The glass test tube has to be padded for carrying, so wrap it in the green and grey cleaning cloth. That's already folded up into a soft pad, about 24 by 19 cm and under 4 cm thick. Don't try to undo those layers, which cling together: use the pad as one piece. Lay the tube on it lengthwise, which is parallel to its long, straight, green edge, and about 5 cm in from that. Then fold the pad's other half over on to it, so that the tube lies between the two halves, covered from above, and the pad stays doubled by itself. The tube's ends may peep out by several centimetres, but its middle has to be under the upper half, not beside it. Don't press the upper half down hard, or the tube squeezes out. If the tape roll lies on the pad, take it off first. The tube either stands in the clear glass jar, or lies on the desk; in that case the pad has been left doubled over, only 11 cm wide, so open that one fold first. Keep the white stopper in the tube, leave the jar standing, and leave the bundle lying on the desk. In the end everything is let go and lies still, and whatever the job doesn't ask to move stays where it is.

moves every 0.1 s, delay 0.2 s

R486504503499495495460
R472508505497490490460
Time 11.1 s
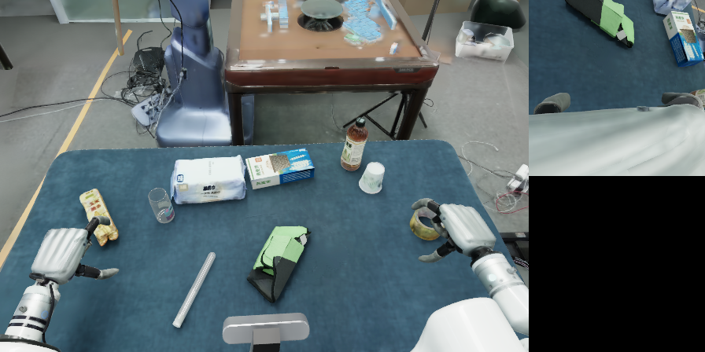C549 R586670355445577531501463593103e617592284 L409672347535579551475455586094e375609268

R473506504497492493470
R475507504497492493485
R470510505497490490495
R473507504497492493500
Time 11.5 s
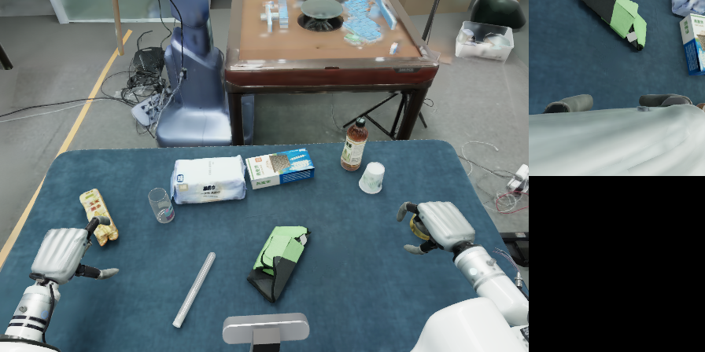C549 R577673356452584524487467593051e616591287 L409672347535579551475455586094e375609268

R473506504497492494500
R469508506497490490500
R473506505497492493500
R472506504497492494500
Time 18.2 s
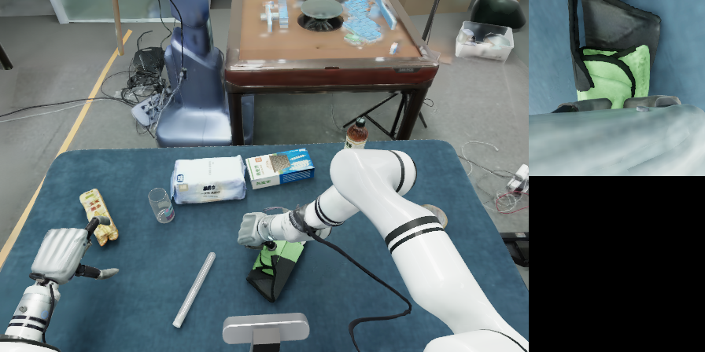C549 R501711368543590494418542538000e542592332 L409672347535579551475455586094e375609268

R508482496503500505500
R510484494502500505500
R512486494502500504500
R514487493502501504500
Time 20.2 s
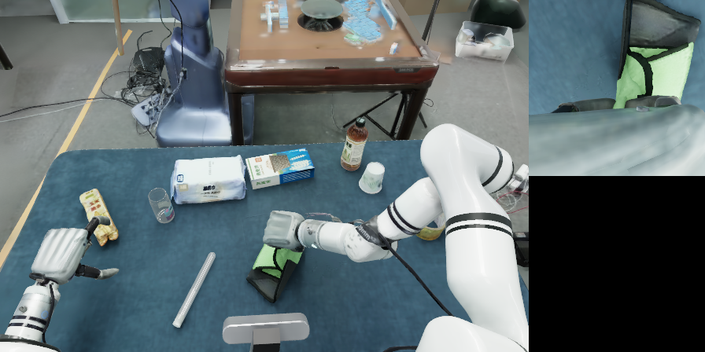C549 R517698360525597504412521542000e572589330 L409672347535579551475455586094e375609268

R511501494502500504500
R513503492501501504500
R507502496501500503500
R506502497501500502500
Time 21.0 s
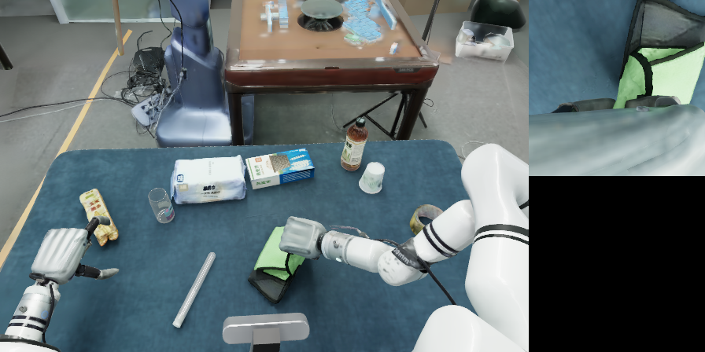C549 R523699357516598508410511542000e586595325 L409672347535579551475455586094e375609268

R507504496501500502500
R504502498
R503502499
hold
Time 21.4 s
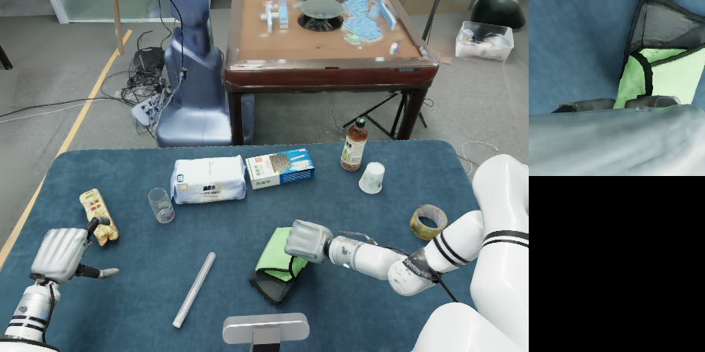C549 R525700355513599510410508543000e589598323 L409672347535579551475455586094e375609268

R501502500
hold
hold
hold
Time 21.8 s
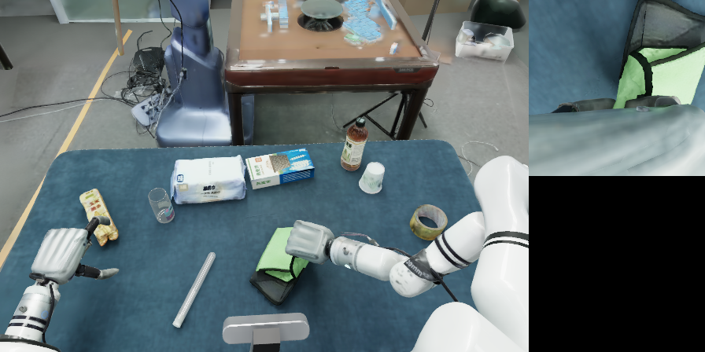C549 R525700356513599510410508543000e590598323 L409672347535579551475455586094e375609268

hold
hold
hold
hold
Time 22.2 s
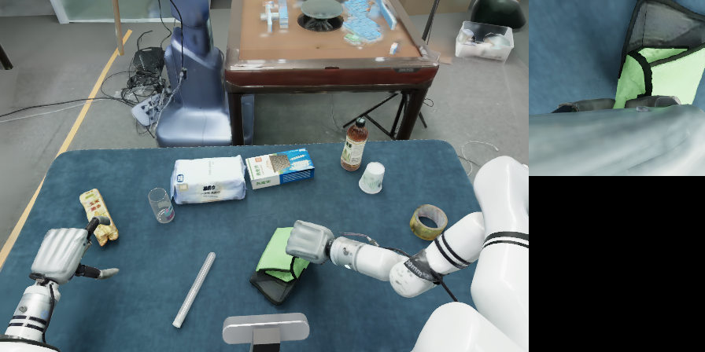C549 R525700356513599510410508543000e591599322 L409672347535579551475455586094e375609268

hold
R507505496501499503500 L506504498503506505460
R515509492503499505500 L512507496505512509460
R519515491505500506500 L516509495506515510473
R515517492505500509500 L515508495506515511488
R514519493506500510500 L516508495506515511500
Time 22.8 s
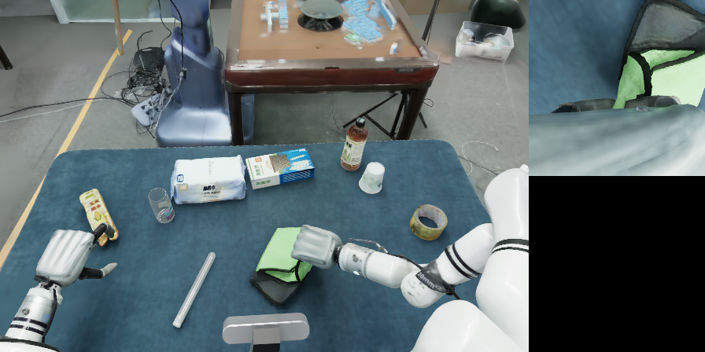C549 R529703353508599512409502542000e595603319 L411674346533579551489450586051e375611269

R513519495507500510500 L516508495507515511500
R510520495508499512500 L516509494507515511500
R509520496508499512500 L515509494506515511500
R506512497505500506500 L515508495506515511500
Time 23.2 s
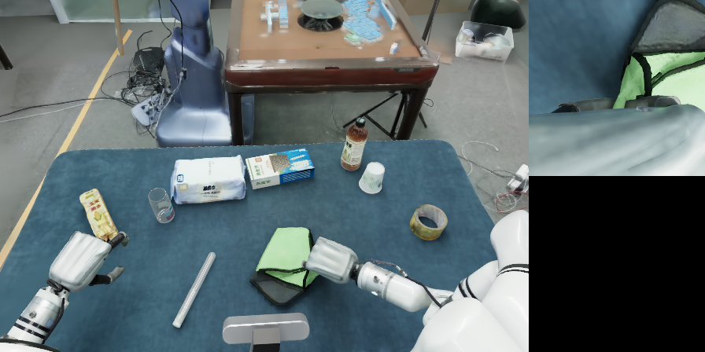C549 R535712351489597520411481542000e599619310 L418678344530580551519442579043e377614273

R502503500 L516508495506515511500
L516508495506515511500
L515508494506516511500
L515509494506516510500
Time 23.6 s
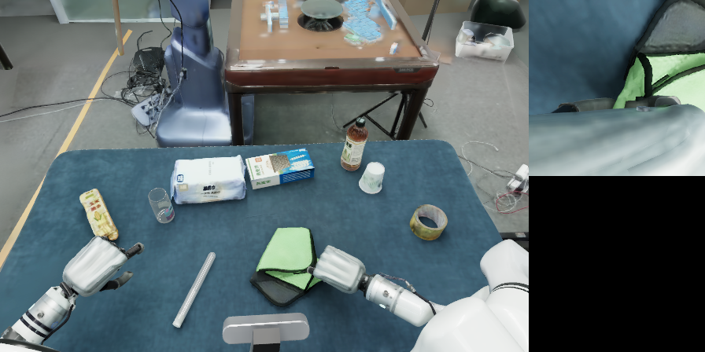C549 R536715350484596524412475541000e599628306 L424682343527581552545441567043e378616278

L516509495506515510500
L516508495506515511500
L515509494506515511500
L514510494506515511500
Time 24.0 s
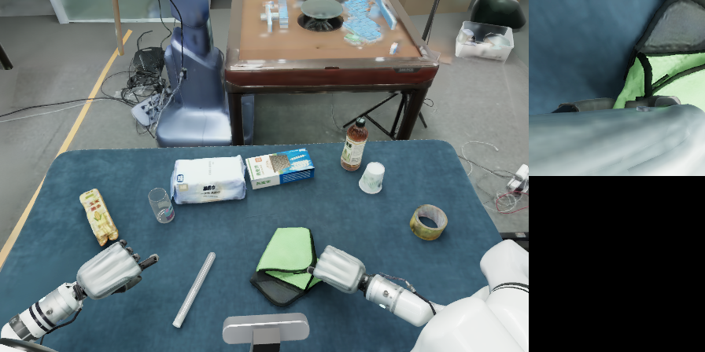C549 R536715350484596524412475541000e599628306 L431685341526580553567445550043e380617284

L514510494506515511500
L514510494506515511500
L514510494505515512500
L514510495505515512500
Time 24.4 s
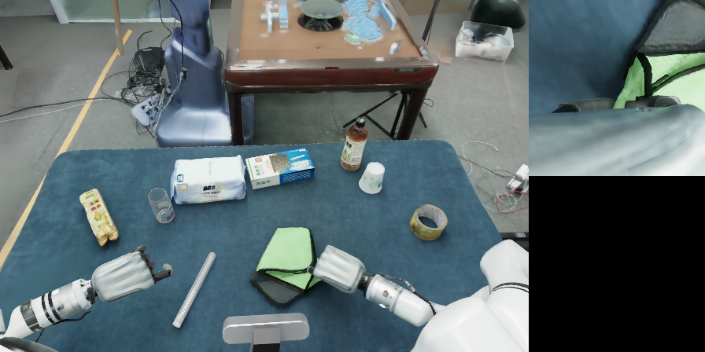C549 R536715350484596524412475541000e599628306 L436689339525580555582453531043e382616290

L514510495506515511500
L513512494506515511500
L512513494506515512500
L511515495506514512500
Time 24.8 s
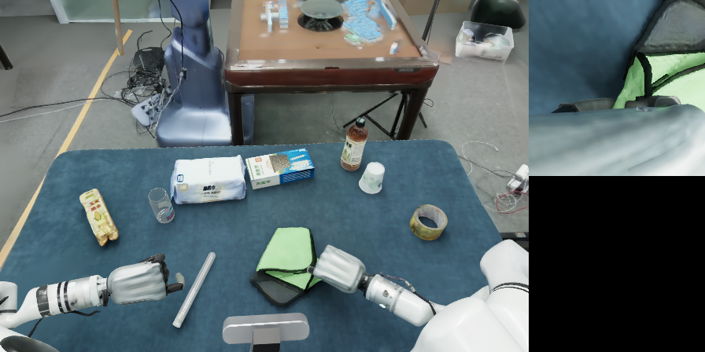C549 R536715350484596524412475541000e599628306 L442693337524579557594468506043e385612298

L510518496505514511500
L508523496505515511500
L506525497505513510500
L504519497504509507500
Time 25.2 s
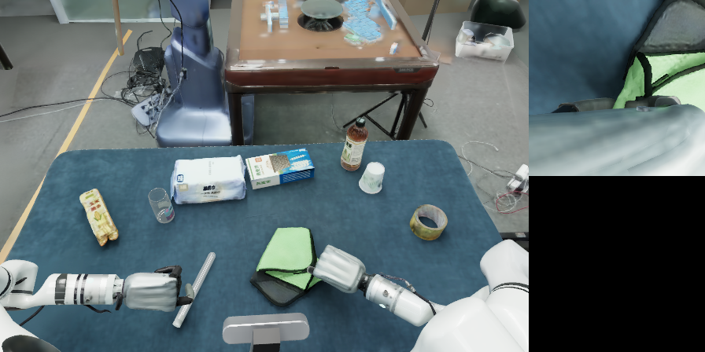C549 R536715350484596524412475541000e599628306 L447700336523578559597484483043e389610304

L502515498503506505500
L500515499502505504500
L499514499501505504500
L500511499501504503500
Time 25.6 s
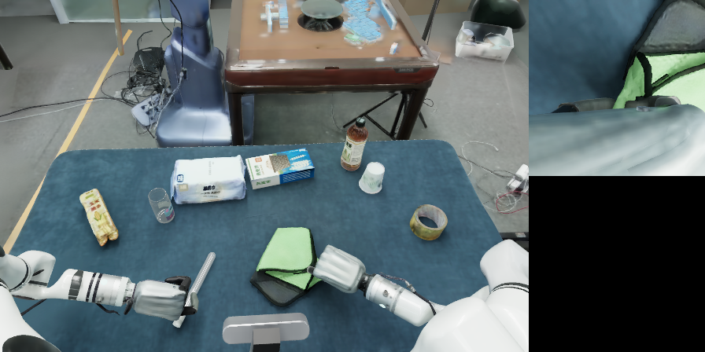C549 R536715350484596524412475541000e599628306 L448708335522577560596494473043e393613307

L501508499501503502500
L500508499501503502500
L500508499501503502500
L500508499501502502500
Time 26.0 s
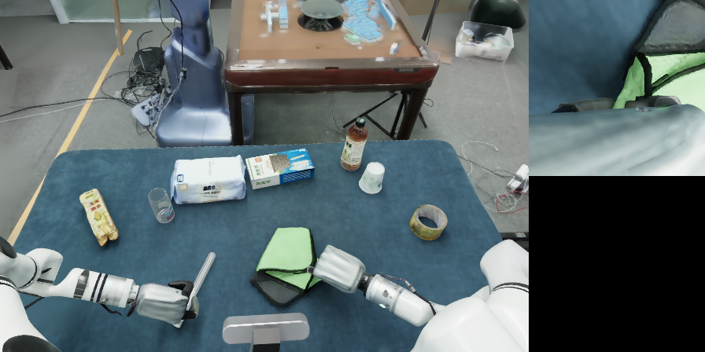C549 R536715350484596524412475541000e599628306 L448711335522577560595497468043e395615308

L500507499501502502500
L499504500
L500502499
hold
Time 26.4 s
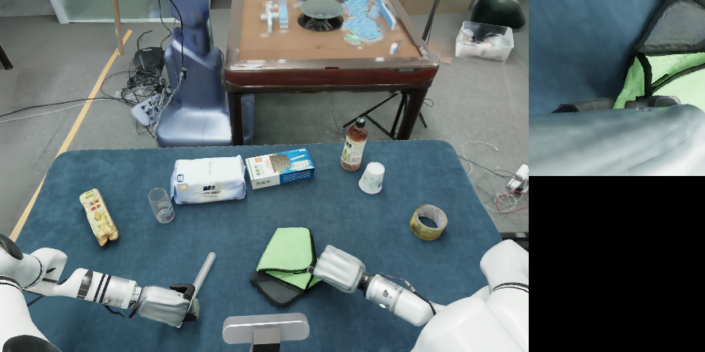C549 R536715350484596524412475541000e599628306 L448714335522577560594500466043e396617309

hold
L500506499
L500512499
L500513498
L500513498
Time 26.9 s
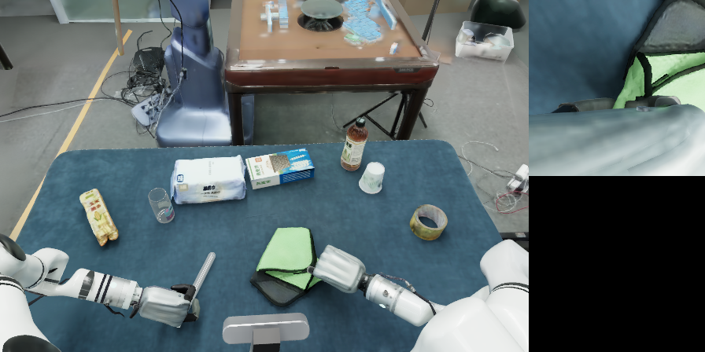C549 R536715350484596524412475541000e599628306 L448716336522576561594500466042e397619308

L500513499
L501513498
L501509498499500500484
L500504498499500500484
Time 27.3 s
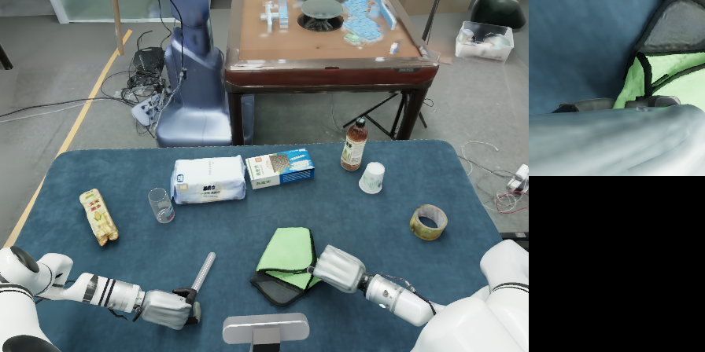C549 R536715350484596524412475541000e599628306 L448721336522576561594500466042e399625307

L500501499500500500471
L500501499500500500477
L500500499500500500486
L499500499500500500486
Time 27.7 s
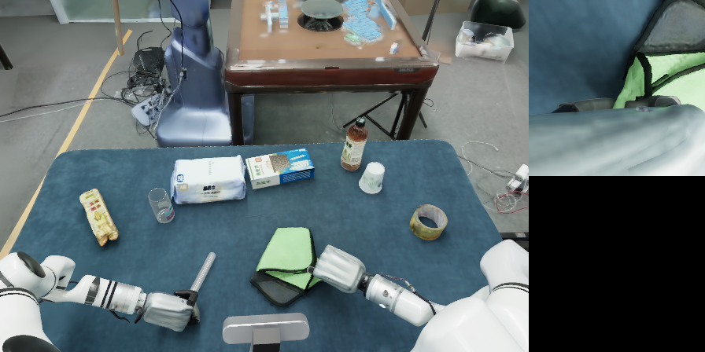C549 R536715350484596524412475541000e599628306 L448723335522577560594500466018e400627307

L499500500500500500486
L499485500
L500470499
L499464504
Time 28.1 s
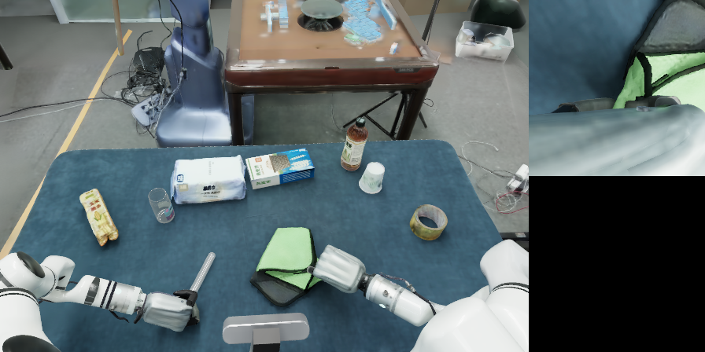C549 R536715350484596524412475541000e599628306 L448721334522577560594500466018e399623307

L500464505
L500478504
L499493504
hold
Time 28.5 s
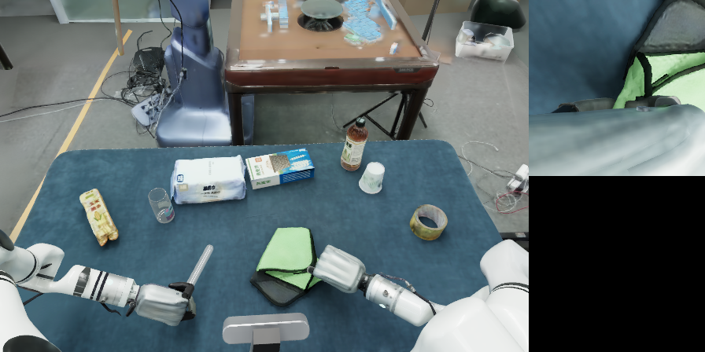C549 R536715350484596524412475541000e599628306 L448708335522577560594500466018e395611310

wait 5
L515495505500501500490
L529491508500502500490
L530490509
L527493509500502500490
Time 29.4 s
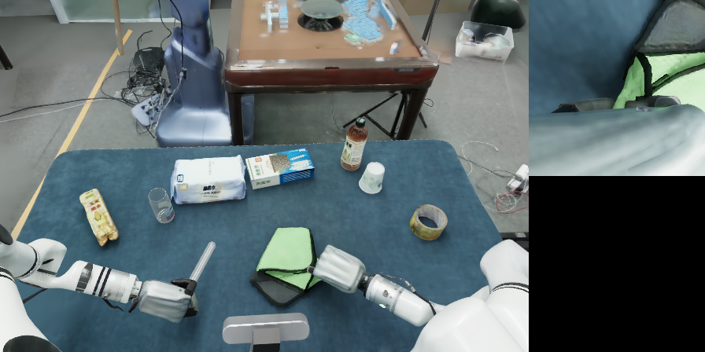C549 R536715350484596524412475541000e599628306 L452707336522577560594500465018e396608312

L530493510
L535491510500503500490
L521495506
L521496507
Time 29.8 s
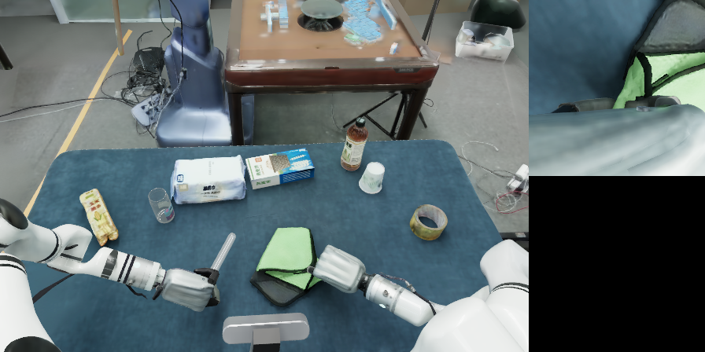C549 R536715350484596524412475541000e599628306 L466702341525577559592500462018e402605317

L528497507500501500490
L537494509501502499490
L522497505
L521499506500502500490
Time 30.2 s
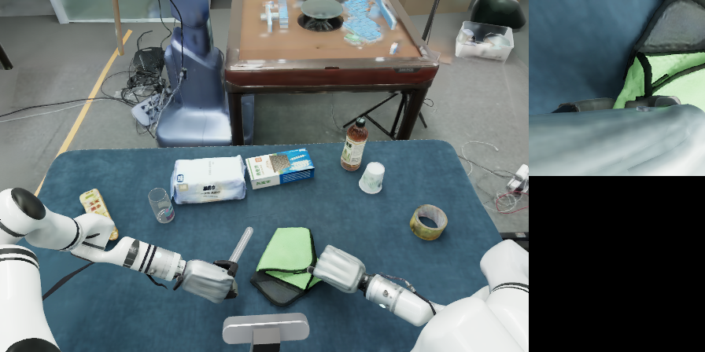C549 R536715350484596524412475541000e599628306 L477701344526577559592500460018e408604321

L528501508
L536499509500502500490
L522499506
L521502507
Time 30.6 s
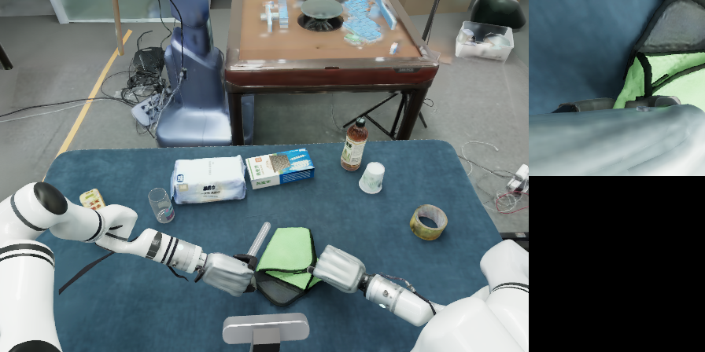C549 R536715350484596524412475541000e599628306 L488700348527577558591499458018e415605324

L526505508500501500490
L529503507
L522503505500502500490
L515508502
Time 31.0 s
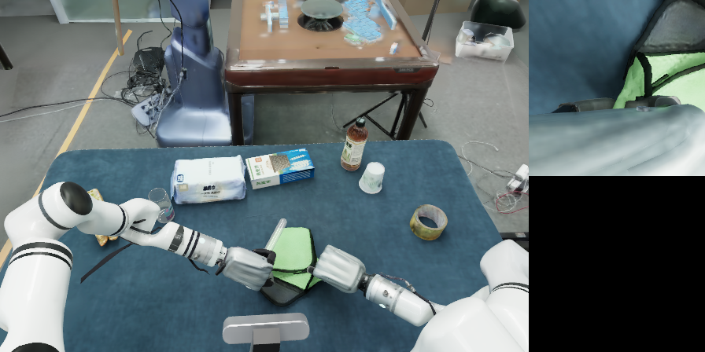C549 R536715350484596524412475541000e599628306 L497701351528577558590500457018e422608326

L509511501
L506511499
L504510499
L503509499
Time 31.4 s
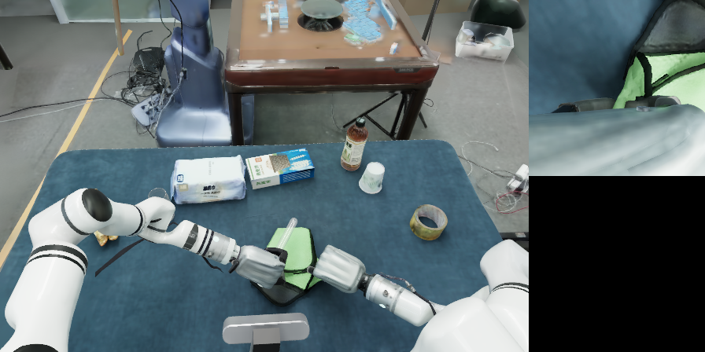C549 R536715350484596524412475541000e599628306 L502704353529576558590500456018e427612326

L502508499
L502508499
L502508499
L501507499
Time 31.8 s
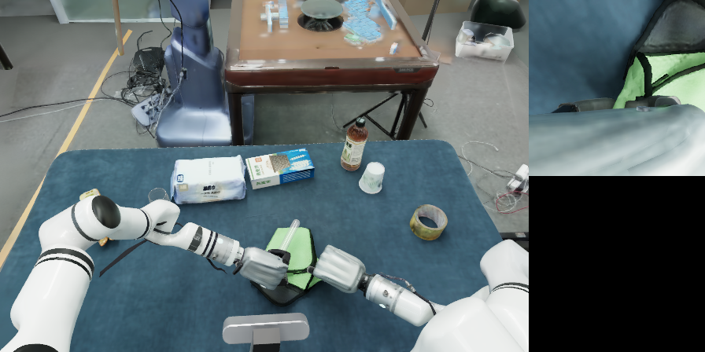C549 R536715350484596524412475541000e599628306 L504707353529576558590499456018e430615325

L500504498
L499502498
L499502498
L499502499
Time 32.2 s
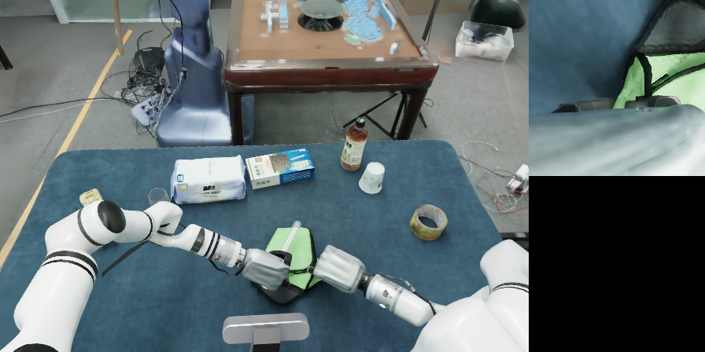C549 R536715350484596524412474541000e599628306 L505708353529577557590499456018e431617325

L499502499
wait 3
L499505499
L499510499
L499512499500501500490
L500512499
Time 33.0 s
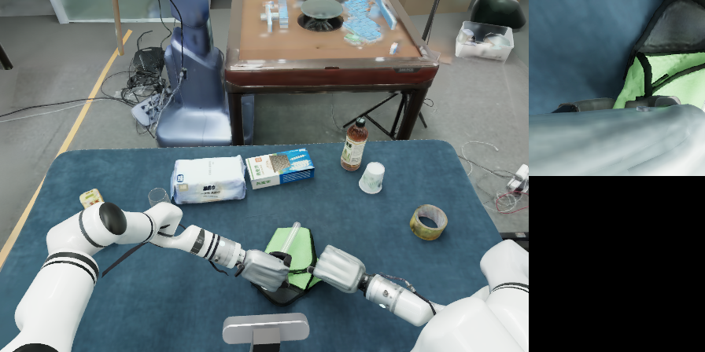C549 R536715350484596524412474541000e599628306 L504711353529577557590500456018e431619324

L500507499500501500524
L500502498500501500524
L499501499500500500515
L499501500500500500505
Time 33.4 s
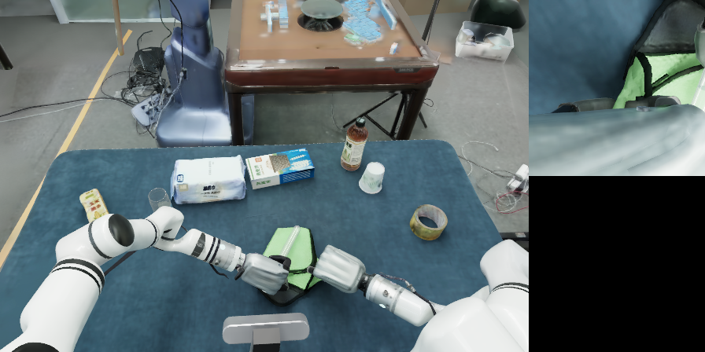C549 R536715350484596524412474541000e599628306 L504713353530577557589499455025e433623323

hold
hold
hold
L499478500500499500505
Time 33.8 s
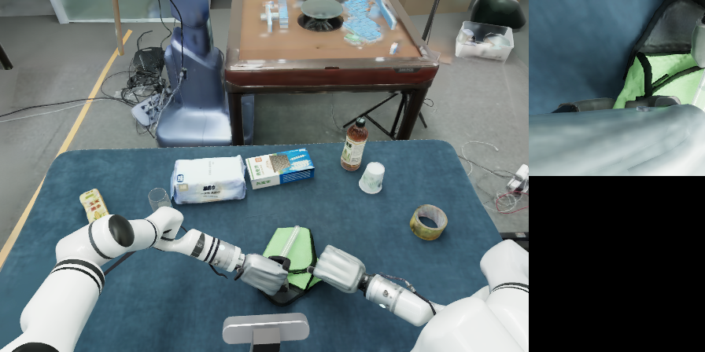C549 R536715350484596524412474541000e599628306 L504714353530577557589499454032e432621323

L498456500500499500505
L483454507498493495505
L468465505495488492500
L462479501494486492500
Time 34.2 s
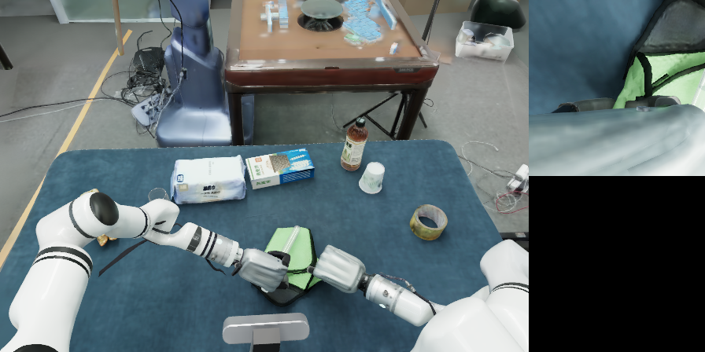C549 R536715350484596524412474541000e599628306 L502700352530577557590496457034e425611325

L467482502495487491500
L474489501495490493500
L474488502496490493500
L471486501496489491500
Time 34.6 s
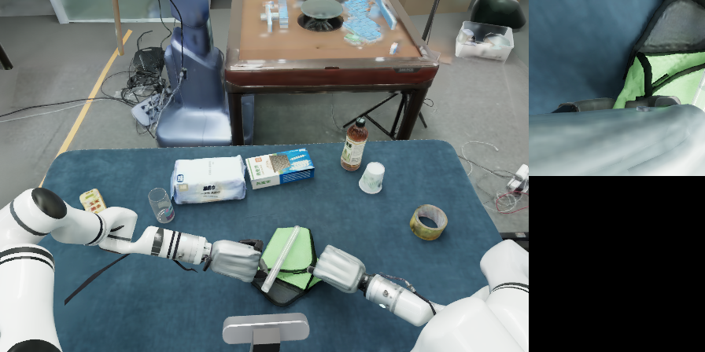C549 R536715350484596524412474541000e599628306 L487694352528578556595484474034e409607321

L473489502496490493500
L474489501496490493500
L470487500495489491500
L473490501496490493500
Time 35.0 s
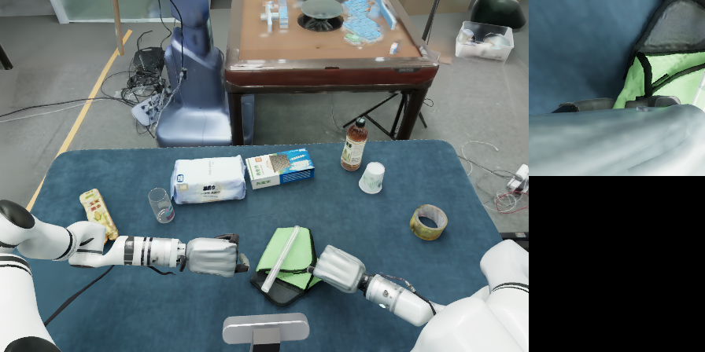C549 R536715350484596524412474541000e599628306 L477690351529578555596474487034e401607316

L473490501496490493500
L469489500495489492500
L473492502496490494500
L473492501496490493500
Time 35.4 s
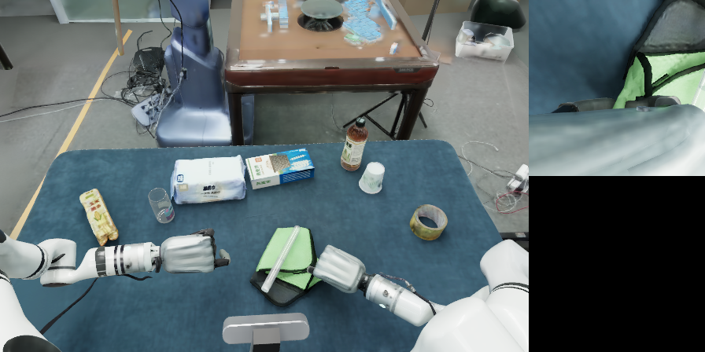C549 R536715350484596524412474541000e599628306 L463685350530579554592462506034e392609308

L468491500495489491500
L472493501497490494500
L474493501497491494500
L474492501496490493500
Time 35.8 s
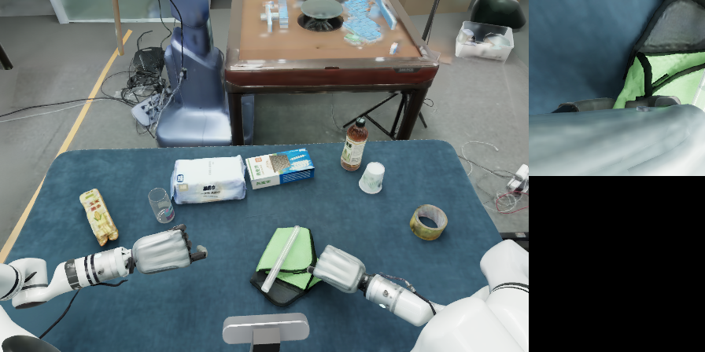C549 R536715350484596524412474541000e599628306 L453683350530579553587454519034e387610302

L475493502497490494500
L485495501498494496500
L487496502499496497500
L487495502499496497500
